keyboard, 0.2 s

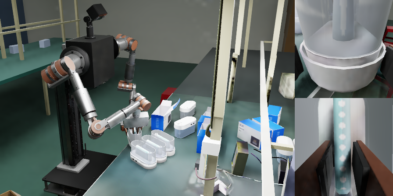R -75 826 1668, -6 91 40, 98 -1 18, 18. L -94 881 1764, 18 14 -97, -98 -1 -18, 72. Camera 906, 0 34 94, 100 0 0

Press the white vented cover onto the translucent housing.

R> a1 r1 w1 x18 L> r2 w1 x10
